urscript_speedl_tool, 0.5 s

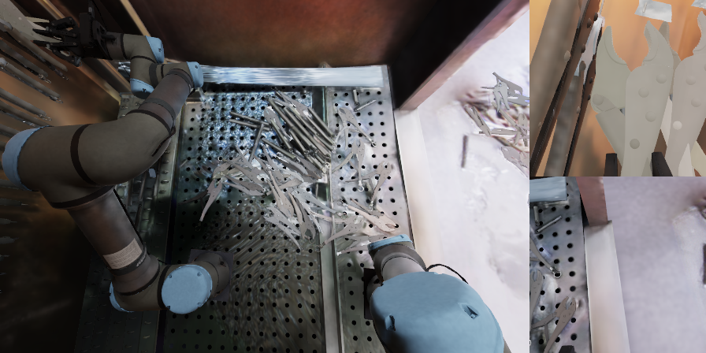R 659 436 139, 6 88 47, 100 -1 -10, 87. L -666 493 540, -95 -31 -9, 0 -29 96, 26. Camera 985, -4 97 24, 100 4 0

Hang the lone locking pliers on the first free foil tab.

speedl(in_tool([0.000, 0.000, 0.000, 0.00, 0.00, 0.00]), a=5) # right
rq_move(2) # right
speedl(in_tool([0.000, 0.000, 0.000, 0.00, 0.00, 0.00]), a=5) # left
rq_move(136) # left
